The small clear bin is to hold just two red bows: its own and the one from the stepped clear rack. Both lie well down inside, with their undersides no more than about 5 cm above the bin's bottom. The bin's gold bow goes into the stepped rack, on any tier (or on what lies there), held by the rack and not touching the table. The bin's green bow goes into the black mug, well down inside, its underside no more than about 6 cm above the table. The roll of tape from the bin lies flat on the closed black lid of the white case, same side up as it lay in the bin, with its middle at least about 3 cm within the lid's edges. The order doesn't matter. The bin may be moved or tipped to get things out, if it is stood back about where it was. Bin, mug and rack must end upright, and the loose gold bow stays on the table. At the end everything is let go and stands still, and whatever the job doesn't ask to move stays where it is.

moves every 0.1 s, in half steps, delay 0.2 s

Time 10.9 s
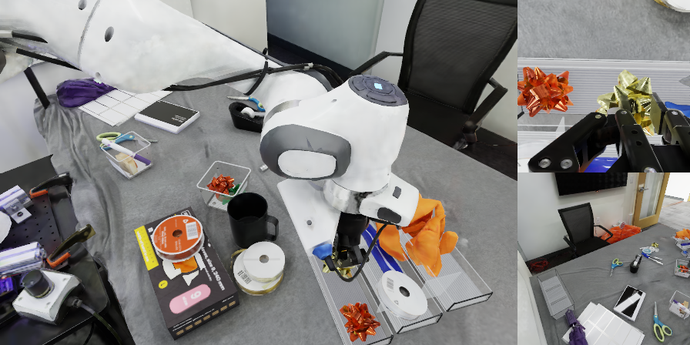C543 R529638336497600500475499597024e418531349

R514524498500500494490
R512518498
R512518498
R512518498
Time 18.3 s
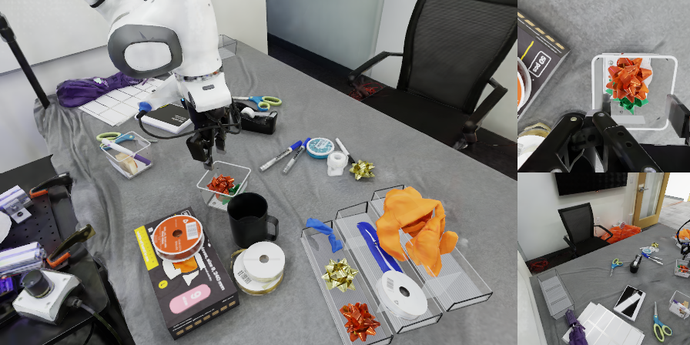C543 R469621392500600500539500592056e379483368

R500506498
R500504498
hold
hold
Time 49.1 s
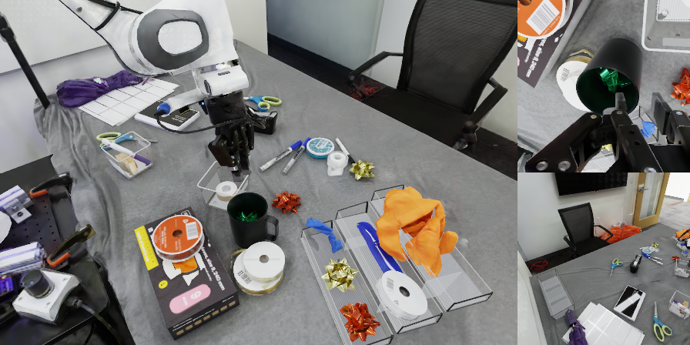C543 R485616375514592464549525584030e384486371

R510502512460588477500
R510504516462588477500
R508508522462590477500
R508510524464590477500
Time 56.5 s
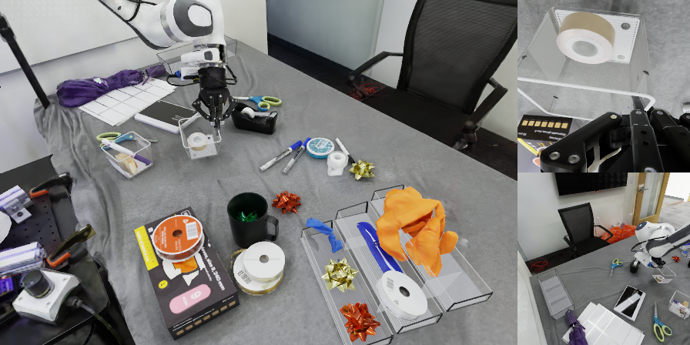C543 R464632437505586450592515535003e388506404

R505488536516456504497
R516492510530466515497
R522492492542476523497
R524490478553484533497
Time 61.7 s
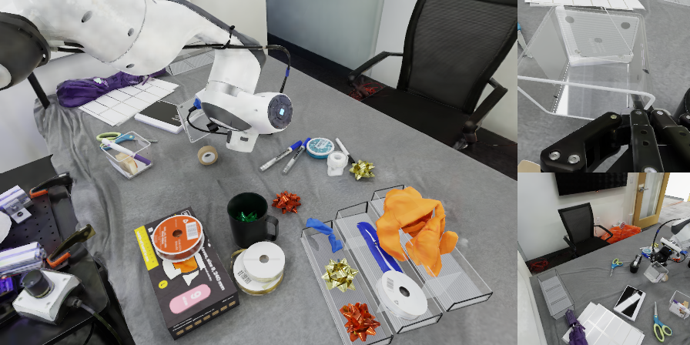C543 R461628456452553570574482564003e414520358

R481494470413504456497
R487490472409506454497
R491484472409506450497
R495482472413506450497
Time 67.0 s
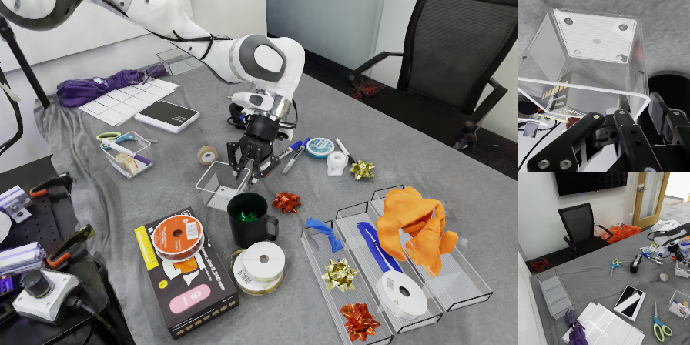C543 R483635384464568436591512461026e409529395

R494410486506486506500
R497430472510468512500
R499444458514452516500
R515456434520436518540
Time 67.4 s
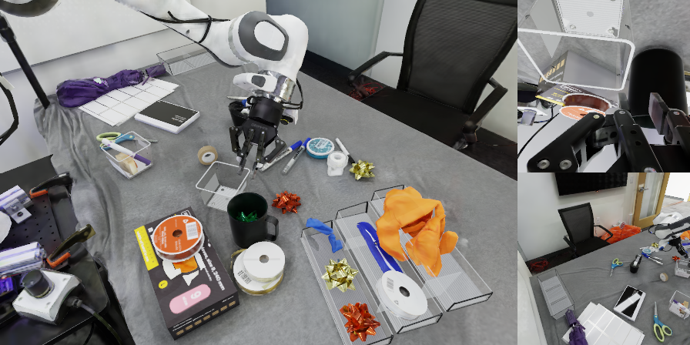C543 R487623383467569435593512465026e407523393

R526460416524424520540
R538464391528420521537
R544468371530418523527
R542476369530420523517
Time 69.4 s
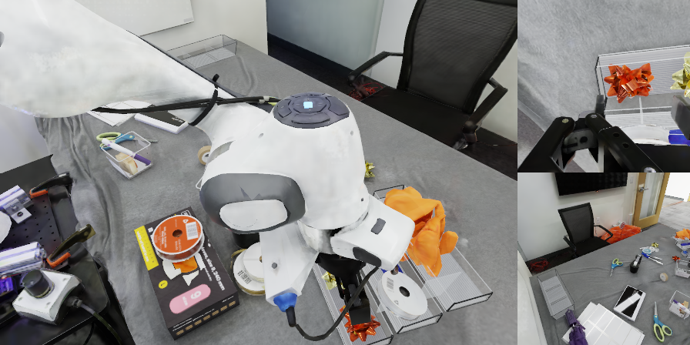C543 R532630310523597498487505599066e409519329

R518516512508484504500
R510506516506490504500
R502502516506492504500
R498502514504492504500
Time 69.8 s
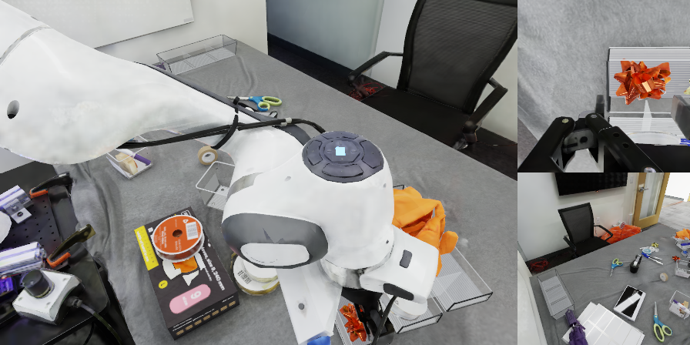C543 R535634308522598502479503598066e411528326

R496504514504494504500
R496504510504496504500
R496504508
R498502504
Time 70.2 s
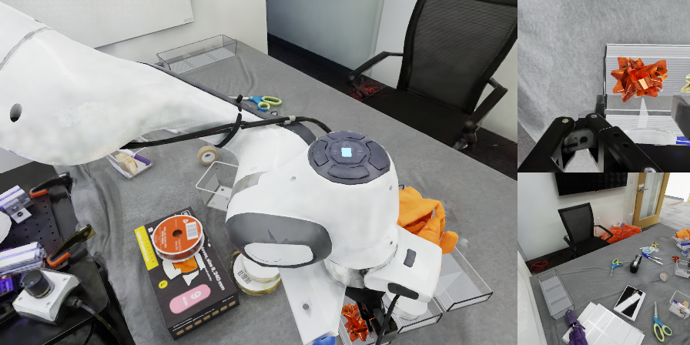C543 R535634310521598505476500597066e412529326

hold
hold
hold
hold
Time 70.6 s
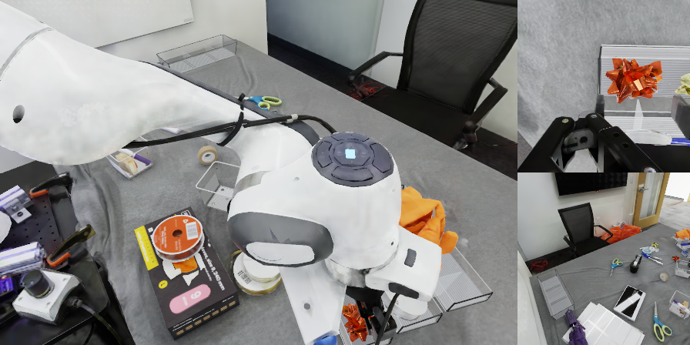C543 R535634311520598506476499597066e412530326

R500516498
R502534500
R504550500
R506556500
R510554498
R512538496
R514530496496500494500
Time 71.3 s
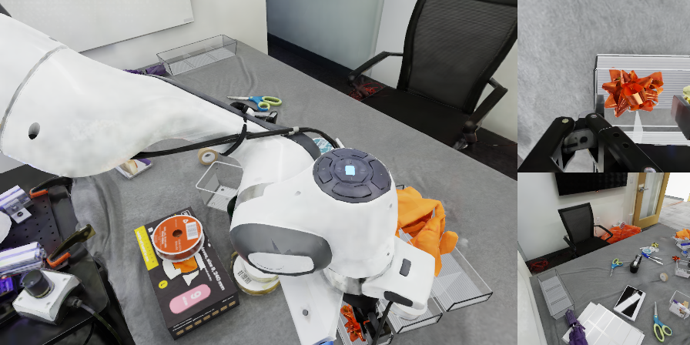C543 R534642312518598507476498597066e413533326

R514522498496500494500
R512520500496500494500
R510516500496500494500
R510516500496500494500
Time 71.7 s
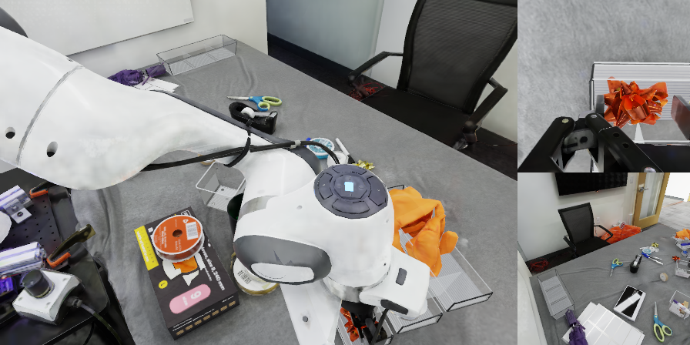C543 R534646312518598507476498597066e414536326

R508518498496500494500
R508518498496500494500
R508516496496500494500
R508510496496500496500
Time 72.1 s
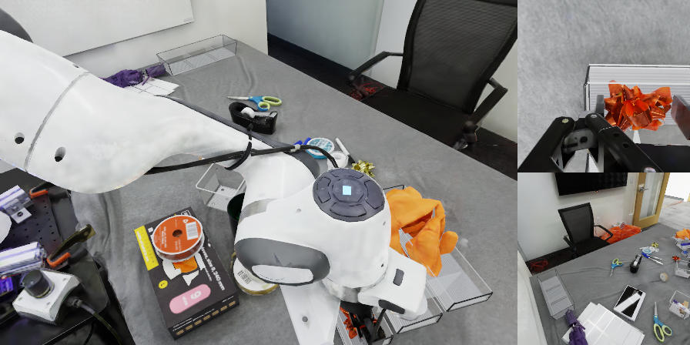C543 R534648313518598507475498597066e415538327

R508504494496500496500
R508502494496500496500
R508500494496500496500
R506502494496500496500
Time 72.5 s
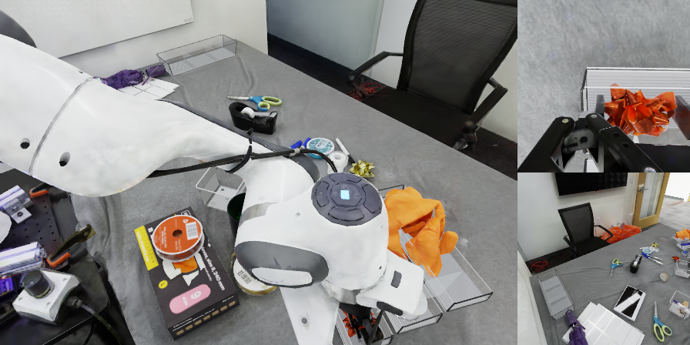C543 R535649314518598507475498597066e415539327

R506502494496500496500
R504502496
hold
hold
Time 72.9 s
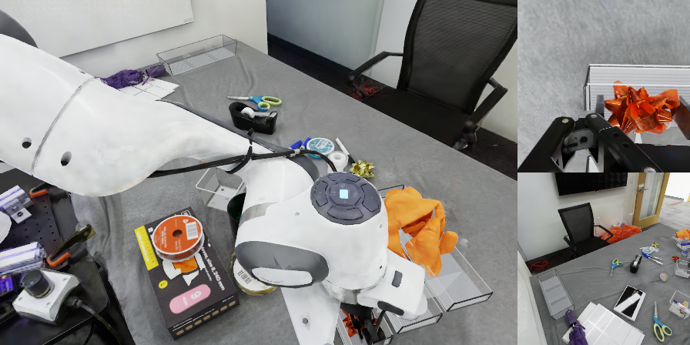C543 R535649313519598506475499597066e415539327

hold
hold
hold
hold
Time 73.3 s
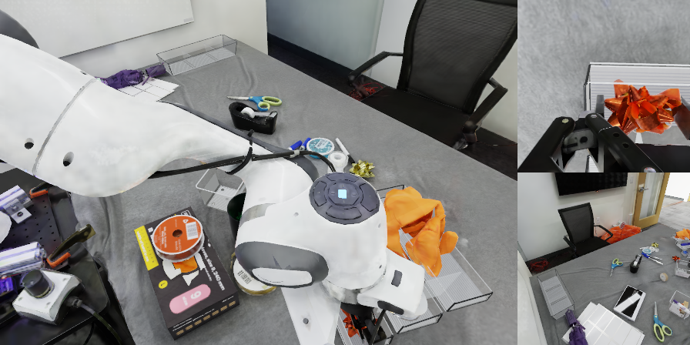C543 R536649313520598506475500597066e415539327

hold
hold
hold
hold
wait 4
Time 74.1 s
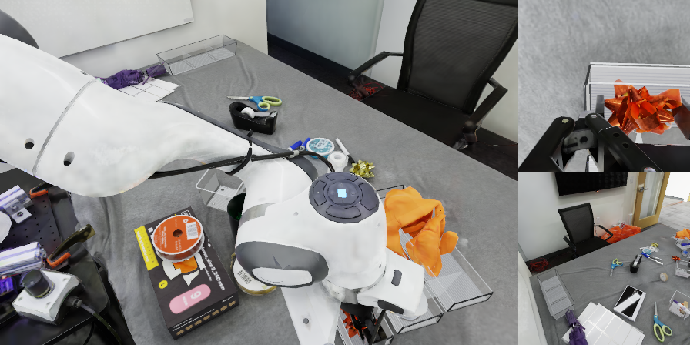C543 R536650313520598505475500597066e415539327

hold
hold
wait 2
R498496500500500500460
R498496500500500500460
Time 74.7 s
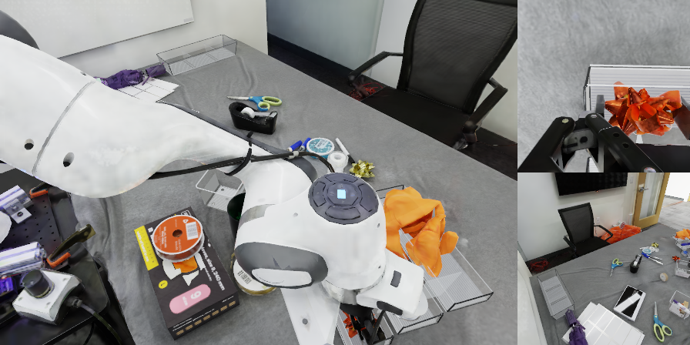C543 R536650313520598505475500597066e415539327

R498496500500500500460
R500498504500500500460
R500500506500500500460
R500500506500500500465
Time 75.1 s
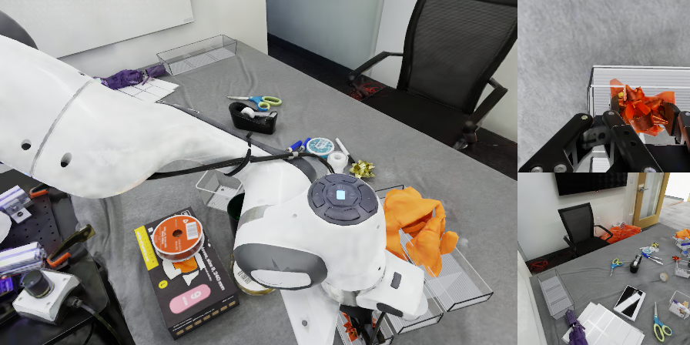C543 R535649312520598505476500597035e415539327

R502500506500500500465
R502500504500500500465
R502498504
hold
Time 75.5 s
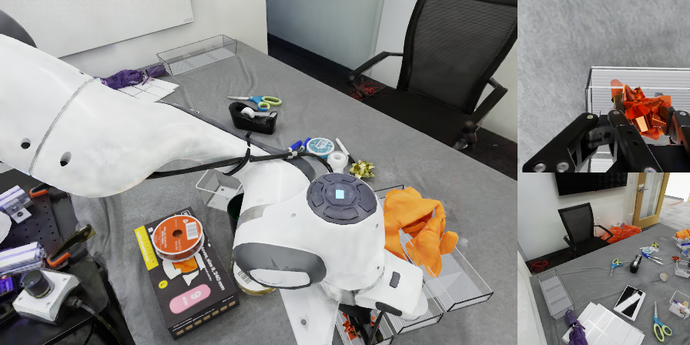C543 R535649313520598505476500597035e415538327

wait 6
R500482498
R500462498
R500422498
R496390500
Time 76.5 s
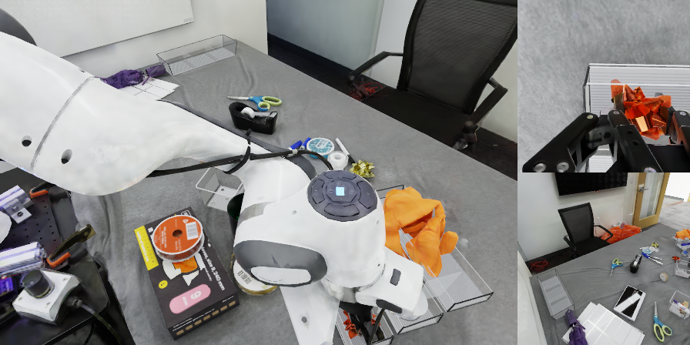C543 R536648313521598505476501597035e414536327

R484354510500498508490
R472332519502496512490
R445336551502494514490
R420352581504494516490
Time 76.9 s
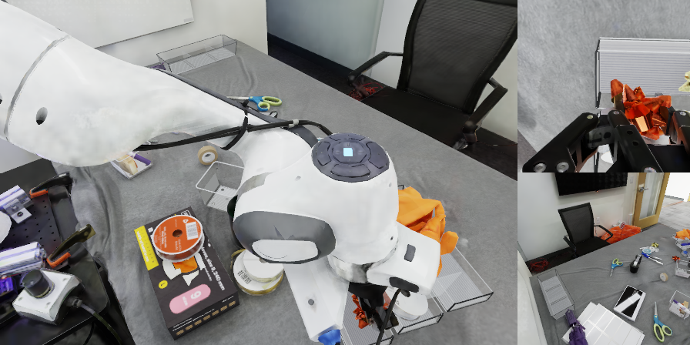C543 R538633312522598503475503597035e413529328

R390400616504494516490
R369442638504494516490
R355476647504494516490
R353492649502494512490
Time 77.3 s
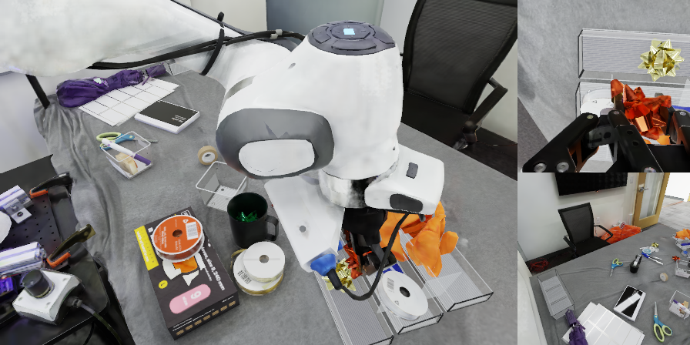C543 R529611325516599502472503596035e405510333

R359496647502496510490
R361494647502496508490
R367490646502496506490
R371486646500496504490
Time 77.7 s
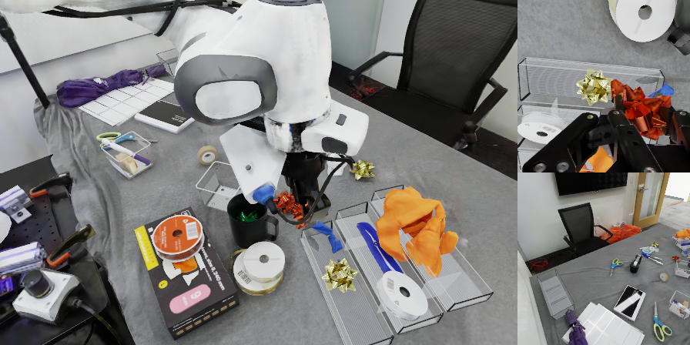C543 R512611345509600502469501595035e397498340

R375486646500498504490
R377484646500498504490
R383492644502498504490
R389502640502496504490
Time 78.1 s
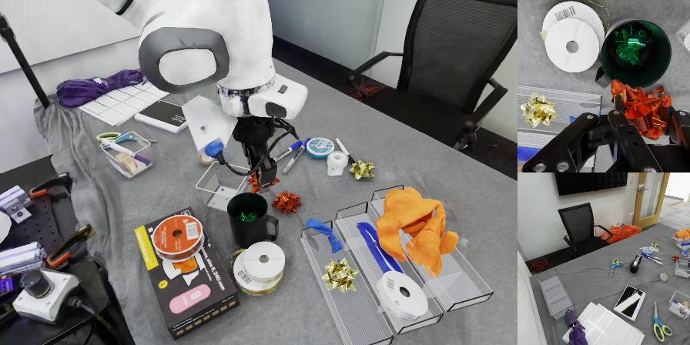C543 R490612369504600500466501594035e387487349

R412522614
R434542593502496504490
R467544559
R493542536
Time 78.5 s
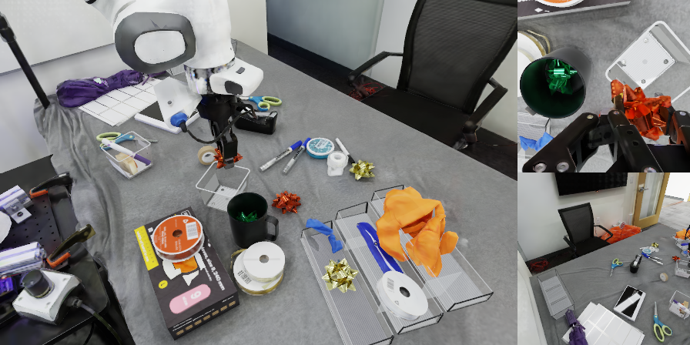C543 R473616387501600499464502593035e381483356

R516526520
R526516512
R528506513
R528502515
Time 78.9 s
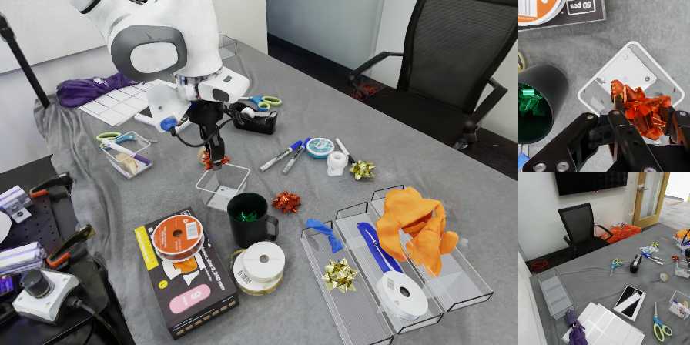C543 R469621390499600499464501593035e382483357

R528498517
R526498514
R522500510
R516502506
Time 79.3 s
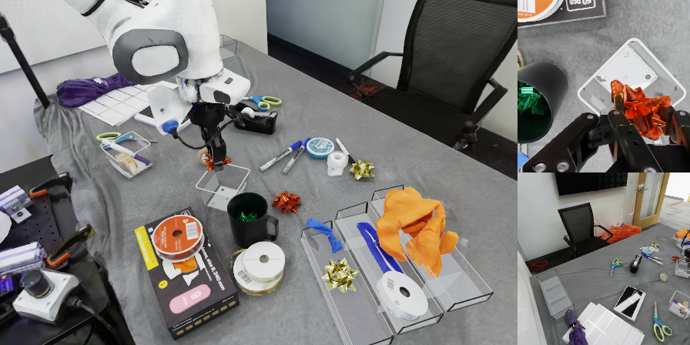C543 R470621391500600499463501593035e383484357

R508502502
hold
hold
R496498498
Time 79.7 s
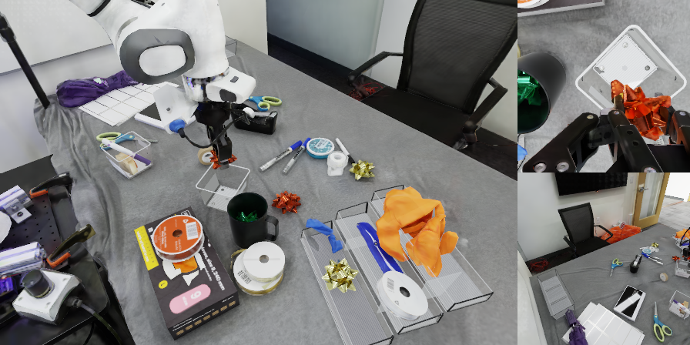C543 R473621392501600500463500593035e384485357

R496498498
R496498498
R496498498
R496498498
R496498496
R496498496
R496498496
R496496498
R496496498
R496496498
R496496498
R496496498
R498498500
R498498500
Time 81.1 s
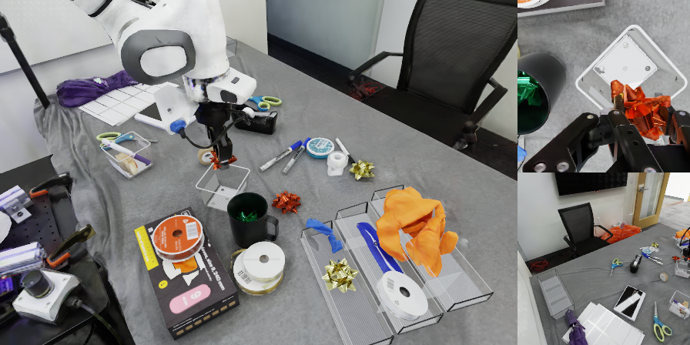C543 R473621392501600500463500593034e385485357

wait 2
R496520498500498502490
R494538496
R494564496500496502490
R498580498
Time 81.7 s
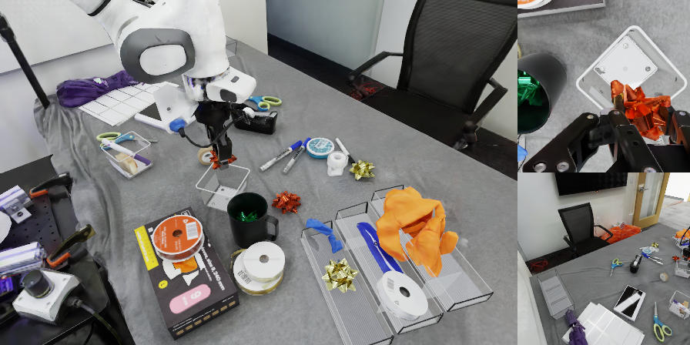C543 R472621391500600499463501593034e385485357

R506576504
R510574508506500496490
R514566512506502496490
R514558512504504496490
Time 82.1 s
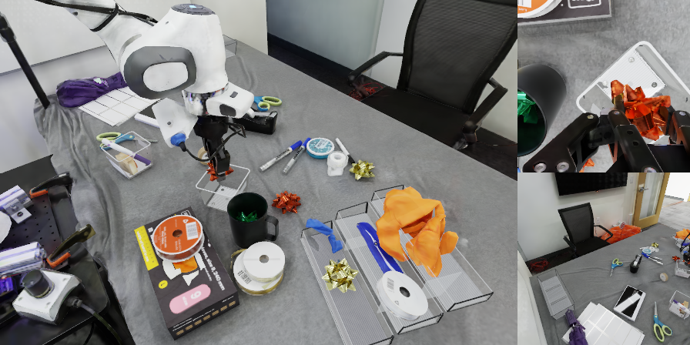C543 R470629389498600498460501592034e388487357

R514552512504506496490
R516544514504506496490
R518534514504506496490
R520530512504506496490
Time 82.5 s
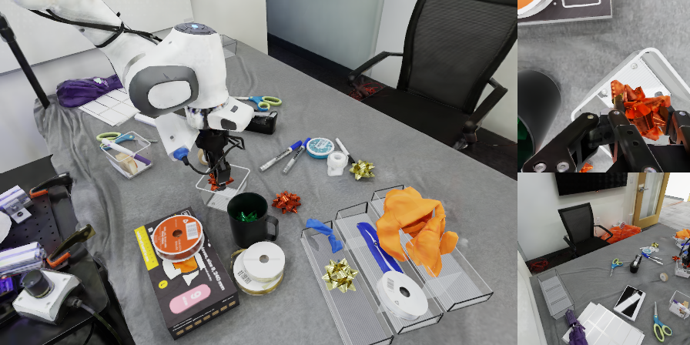C543 R469636389498600498459501591034e392491356

R522530512504506496490
R522534512504504494490
R522536512504504494490
R520534514504506496490
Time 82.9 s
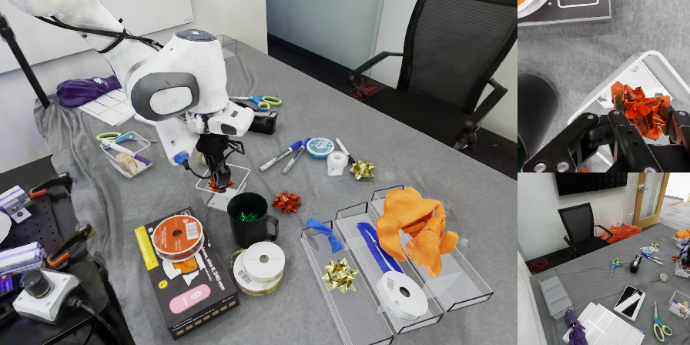C543 R469638389498600498459501591034e394492356

R518528514504506496490
R520522514504506496490
R520518512504506496490
R520516512504506496490
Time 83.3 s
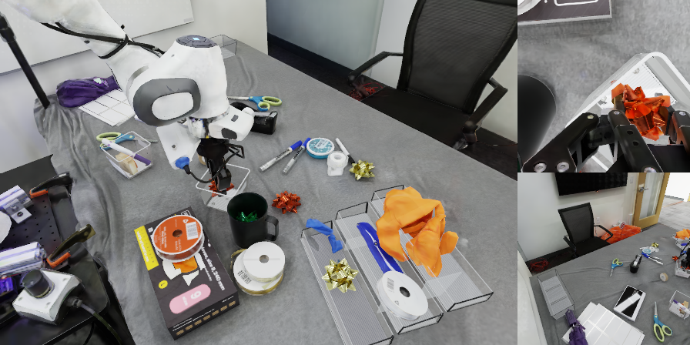C543 R469641389498600498459501591034e395493357

R520516512504506496530
R516516510504504496530
R512512506502502498530
R506508504502500500522
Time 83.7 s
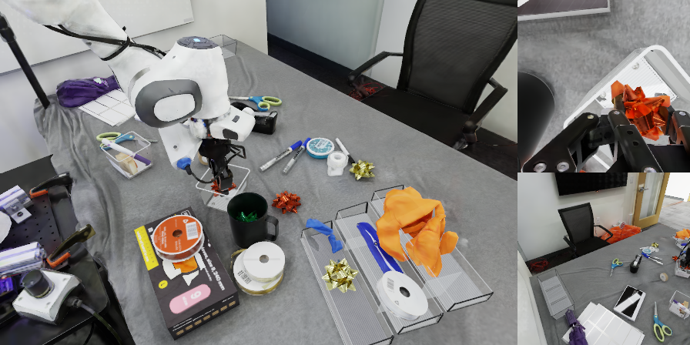C543 R471642390500600500461500592042e396494356

R504502502500500500512
R500496500
R498494500
R496494498
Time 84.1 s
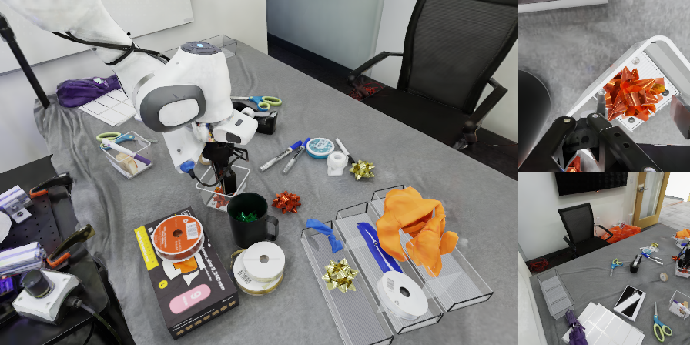C543 R472643391500600500461499592064e398495356

R496496498
R496496498
R496496498
R496496498
R496496498
R496496498
R496496498
R496496498
R496498498
R494498498
R494500498
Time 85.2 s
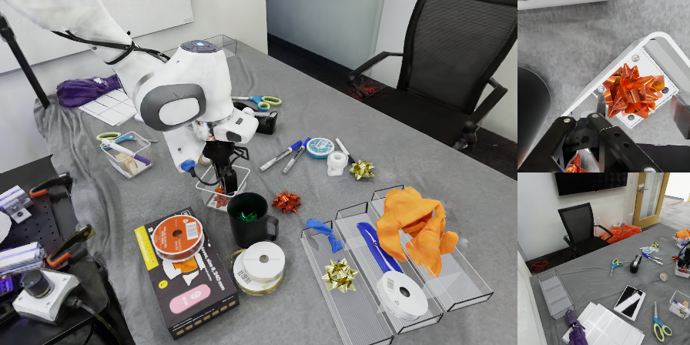C543 R472643391500600500461500592064e398495356

R496500498
hold
hold
hold
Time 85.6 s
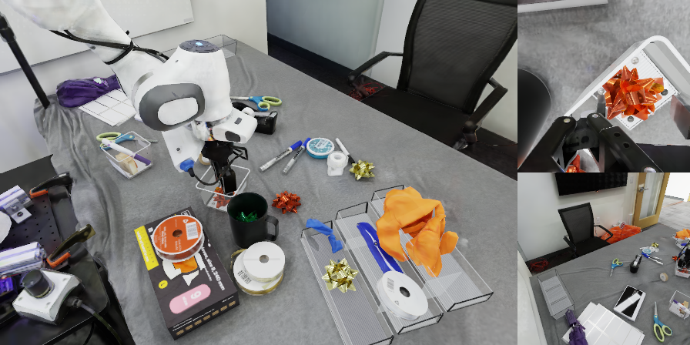C543 R472643391500600500461500592064e397495356

R500482498
R500466498
R498440498
R496422500
R498406502
R502398502
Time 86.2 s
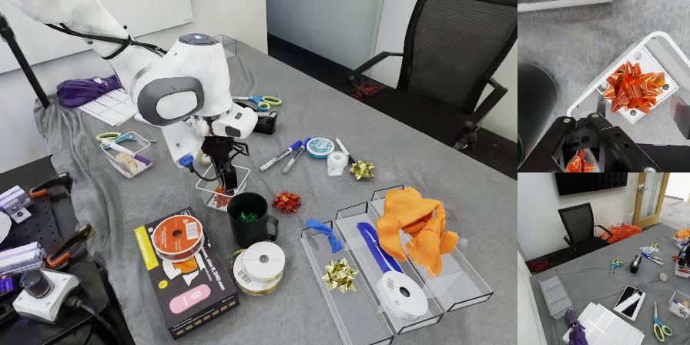C543 R473639390501600499462501592064e395493357

R530404497
R558416491504496504500
R604444488506496504516
R640472489508496504516
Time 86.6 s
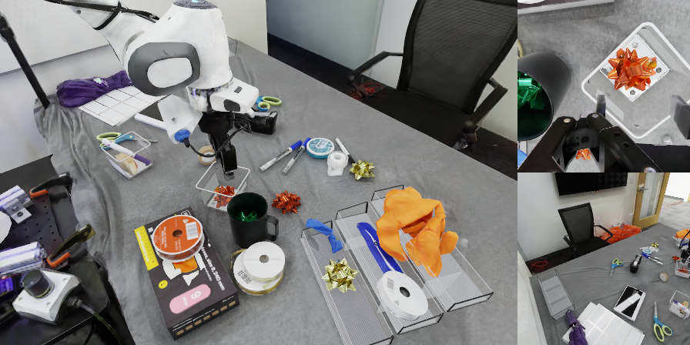C543 R475625389502600497463503593064e388487357

R654518491510496506513
R658562493510496506500
R638590497510496508500
R620602498506494506500
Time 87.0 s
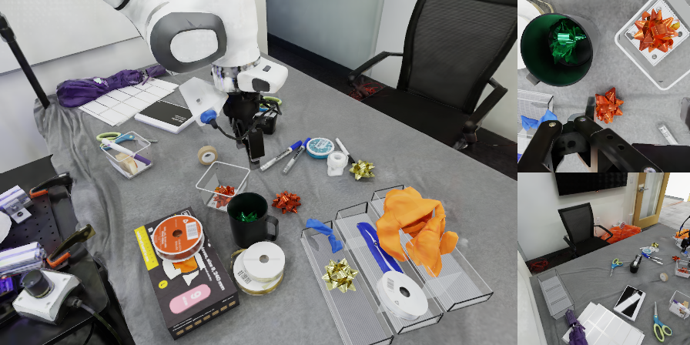C543 R491616386503600497463504593080e392490356

R592588504504494506500
R570568505504494504500
R548542507504494504500
R532524505502494504500
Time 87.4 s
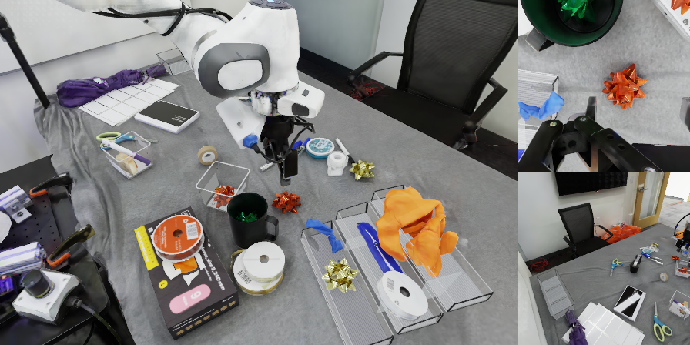C543 R505627384501600499464502593080e404502355

R522514502502494504500
R516512500502494502500
R514514500502494502500
R510516500502494504500
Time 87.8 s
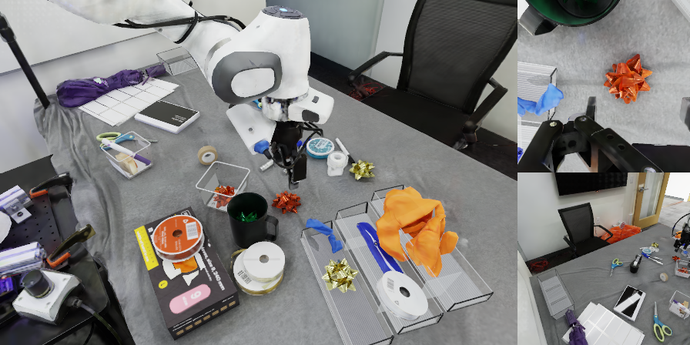C543 R509629385501600499464501593080e407507355

R510516500502494504500
R508514502
R506508504
R502502504
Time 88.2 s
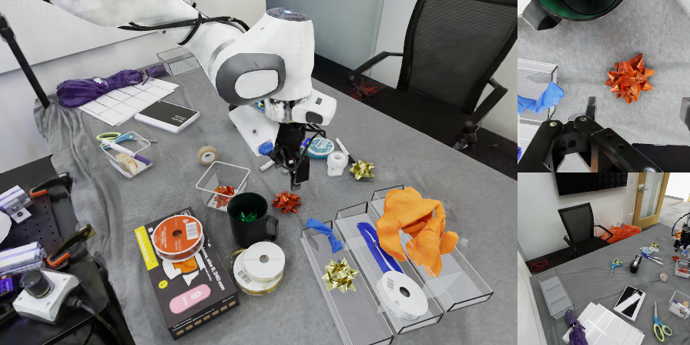C543 R510631384500600500461500592080e409508355

R500498504
R498494502
R496494502
R496496502
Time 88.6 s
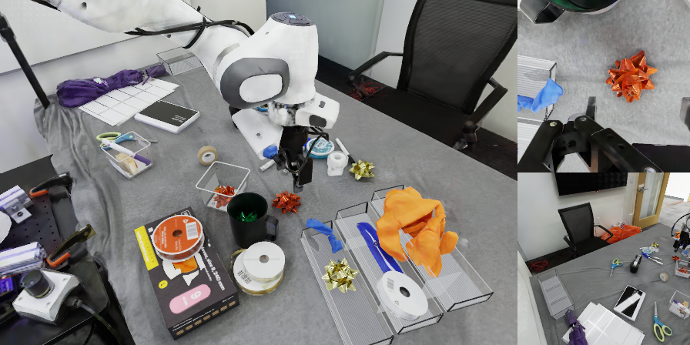C543 R511632385500600500461500592080e410510355

R494496502
R494496502
R494498502
R494498502
R494498500
R494498500
R496498500
R496498500
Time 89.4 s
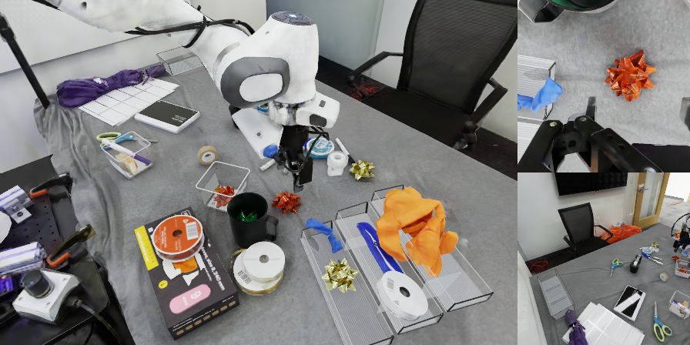C543 R511632385500600500461500592080e409510355

R496498500
R496498500
R496498498
hold
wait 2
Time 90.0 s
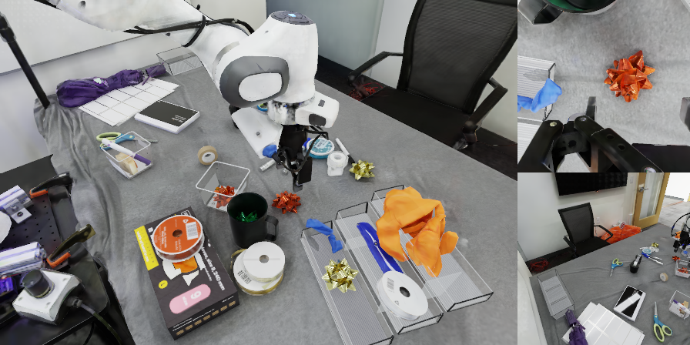C543 R510631385499600500461500592080e409510355

R498516498
R496530498
R496554496
R500570496
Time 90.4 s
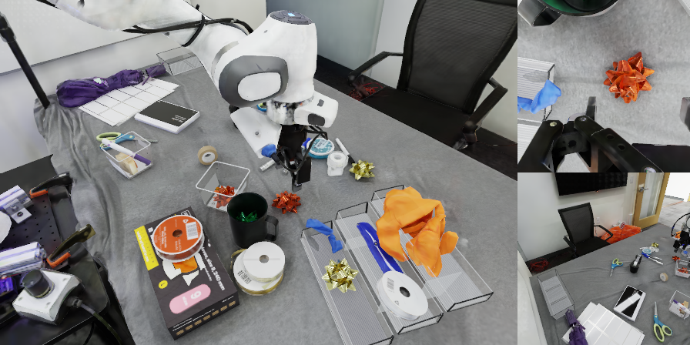C543 R509632385499600500461499592080e409510355

R506574496
R514574498500502494500
R518566500500500492500
R522556500498500492500
